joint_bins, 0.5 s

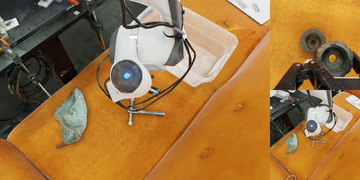R joints 3 72 9 -105 60 162 22, 428 138 79, -15 40 -91, 97 25 -5, 59. Camera 626 -137 729, -29 33 -90, 75 66 0

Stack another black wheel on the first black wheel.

124 134 141 121 141 145 112 123
